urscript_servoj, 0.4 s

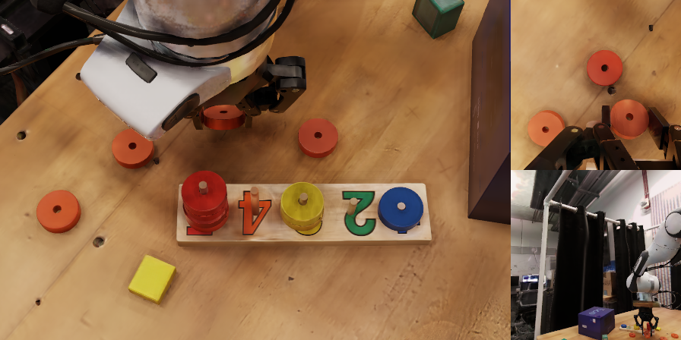R joints 14 18 -24 -123 17 129 25, 523 -60 31, -13 15 -98, 73 68 1, 35. Camera 768 -289 581, -30 34 -89, 75 67 0
servoj([0.2508, 0.3149, -0.4203, -2.1459, 0.3041, 2.2527, 0.4387])
rq_move(146)

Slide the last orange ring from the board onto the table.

servoj([0.1812, 0.4332, -0.3843, -1.9797, 0.3859, 2.0447, 0.3811])
rq_move(255)
